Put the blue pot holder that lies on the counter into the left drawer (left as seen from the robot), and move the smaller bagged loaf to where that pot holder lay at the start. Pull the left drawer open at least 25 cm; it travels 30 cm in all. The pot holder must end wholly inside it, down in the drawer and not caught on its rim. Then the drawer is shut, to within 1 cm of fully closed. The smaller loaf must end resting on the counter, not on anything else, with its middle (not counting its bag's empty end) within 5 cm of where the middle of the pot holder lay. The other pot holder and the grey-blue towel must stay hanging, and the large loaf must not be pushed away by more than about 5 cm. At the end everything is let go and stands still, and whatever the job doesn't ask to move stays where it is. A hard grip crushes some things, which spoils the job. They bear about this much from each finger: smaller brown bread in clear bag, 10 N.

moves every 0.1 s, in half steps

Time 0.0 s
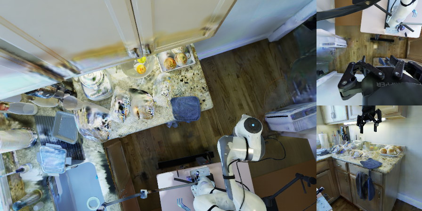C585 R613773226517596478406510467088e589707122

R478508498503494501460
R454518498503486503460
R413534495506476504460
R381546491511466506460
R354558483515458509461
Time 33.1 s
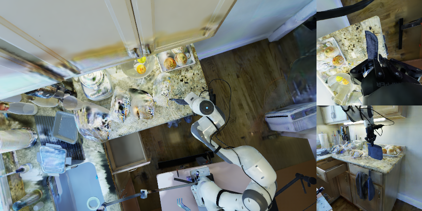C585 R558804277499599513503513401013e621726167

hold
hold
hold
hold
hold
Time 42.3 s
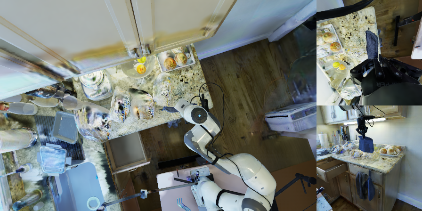C585 R538784263495599510511510401012e616721163

R364464423494488490490
R359480422494490490490
R358486425494492490490
R358488429495492489490
R359486433495494489490
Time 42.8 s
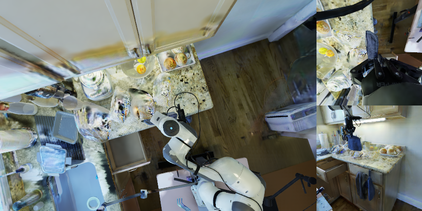C585 R511782248495600506519506402012e604718165

R358484436495494489490
R357482434498494490490
R359480431498494490490
R361480426499494492490
R361482422499494492490
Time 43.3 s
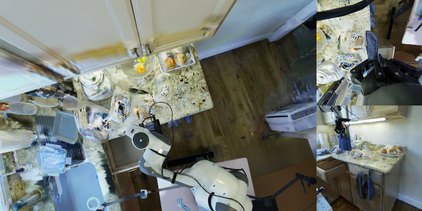C585 R478783230496600502526503403012e583717168

R366486417499496492490
R366490413497496493490
R368498412497498493490
R368508412498498494490
R387542426498498494490
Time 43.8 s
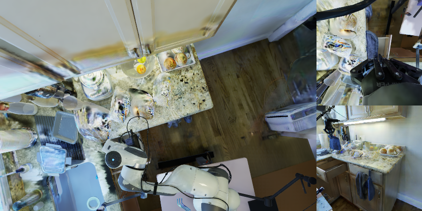C585 R451782210497600501529502404012e566721170

R403574439497498493490
R439620463497498493490
R460654482498500494490
R480676498
R493688505
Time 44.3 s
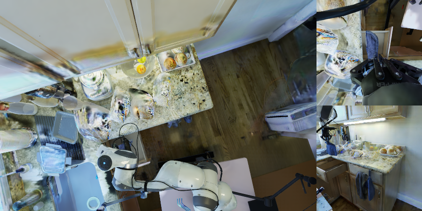C585 R440803202498600497529498404012e557728175

R500680511505498496490
R499668513507498495490
R495650519507498495490
R490636524507498497490
R487628527506498498490
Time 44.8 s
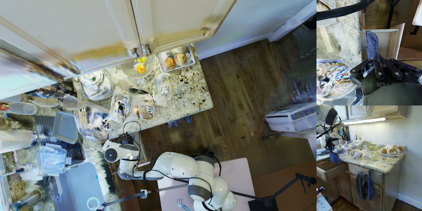C585 R440832205498600497529498404012e554736182

R487626527506498498490
R487624527505498496490
R487624525507496495490
R491610504507496495490
R494596485507496497490
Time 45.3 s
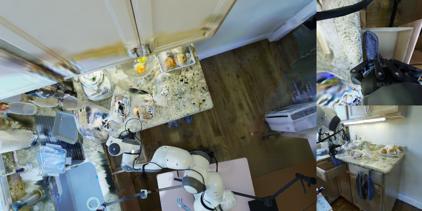C585 R439852209498600497529498404012e550744186

R502578462506498498490
R511566448507498497490
R520562440507496495490
R526564437507496495490
R528566438506496493490
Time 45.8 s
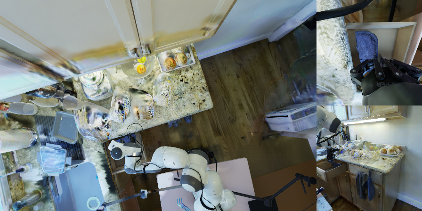C585 R440862199498600495528496404012e548746187

R529568440506496493490
R530570442504496494490
R527572441502496495490
R525574446501496493490
R522578450501496493490
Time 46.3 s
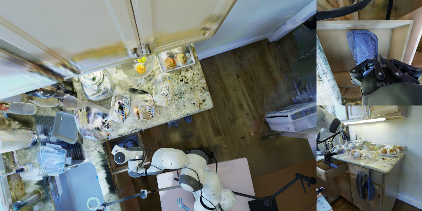C585 R443871190499600493528493404012e547747187

R517580458500494496490
R513580464500494496490
R513580469500494496490
R513580473502496495490
R509562479503496497490
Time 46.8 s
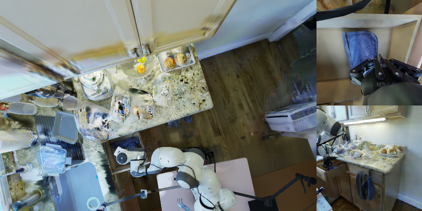C585 R446883183501599489528489404012e545752189

R505544487505494496490
R501528493506494498490
R501520497507494497490
R499518498507494497490
R502518499507494497490
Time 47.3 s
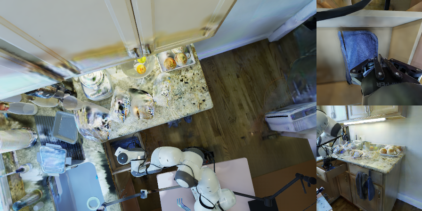C585 R446886182501599489528489405012e544754189

R501516497507496497490
R499512498
R499508498
hold
hold
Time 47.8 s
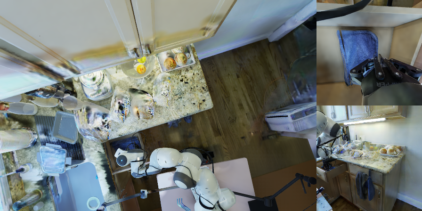C585 R446888182502600492530492405012e542755188

hold
hold
hold
hold
R502498499498500501514
R502498499498500501511
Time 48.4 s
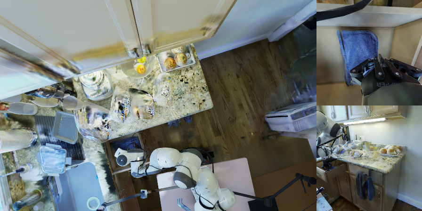C585 R446888182502600492530492405016e542755188

R502498499498500501511
hold
hold
R500498496
R500498496
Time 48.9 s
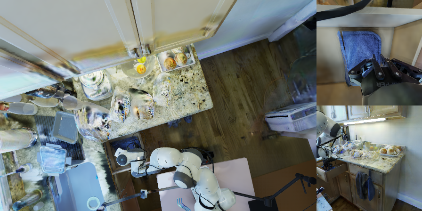C585 R446888182502600492529492405023e542755188

R500498496
hold
hold
hold
R504482498
R504462500
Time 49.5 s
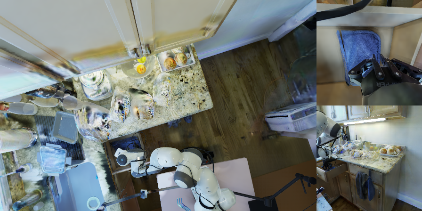C585 R446887182502600491529491405023e542755188

R507432501
R513408505
R529386503502498495500
R543372499503498492500
R562376492505498491500
